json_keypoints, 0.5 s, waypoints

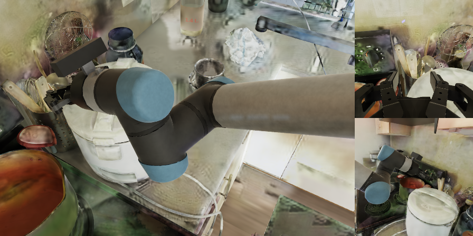R 692 -40 478, 87 -16 -47, -18 -98 0, 54. Camera 266 247 905, 32 -58 -75, -88 -48 0
{"arm": {"points": [588.2, -21.6, 534.0, 699.1, -3.9, 477.8, 685.9, -76.6, 477.4]}}

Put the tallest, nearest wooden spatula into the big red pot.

{"arm": {"points": [605.3, -22.7, 524.4, 716.1, -4.9, 468.0, 703.1, -77.8, 468.1]}}
